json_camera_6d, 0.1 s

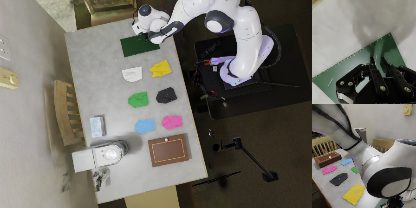R -53 -469 1443, 1 9 100, 94 33 -4, 22. Camera 1414, 0 -10 -99
{"arm": {"position": [-0.053, -0.469, 1.443], "rotation": [0.334, -0.939, 0.085, 0.942, 0.332, -0.042], "gripper": 0.022}}

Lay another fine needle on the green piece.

{"arm": {"position": [-0.053, -0.469, 1.444], "rotation": [0.334, -0.937, 0.099, 0.943, 0.332, -0.035], "gripper": 0.022}}
